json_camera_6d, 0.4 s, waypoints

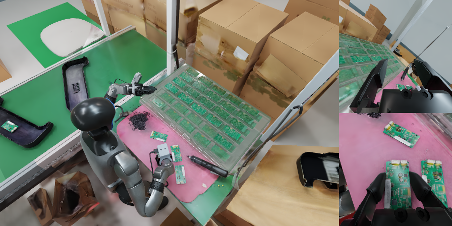R -40 225 1027, -22 -18 96, 96 -24 18, 47. L -82 -117 982, 99 5 -14, -15 32 -94, 57. Camera 1000, 0 -56 -83
{"right": {"position": [-0.040, 0.225, 1.027], "rotation": [-0.193, -0.954, -0.228, 0.956, -0.236, 0.177], "gripper": 0.047}, "left": {"position": [-0.082, -0.117, 0.982], "rotation": [0.003, -0.946, -0.324, -0.153, 0.320, -0.935], "gripper": 0.057}}

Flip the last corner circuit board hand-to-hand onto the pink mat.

{"right": {"position": [-0.040, 0.226, 1.026], "rotation": [-0.192, -0.955, -0.226, 0.956, -0.234, 0.176], "gripper": 0.064}, "left": {"position": [-0.082, -0.117, 0.982], "rotation": [0.009, -0.947, -0.322, -0.151, 0.317, -0.936], "gripper": 0.057}}
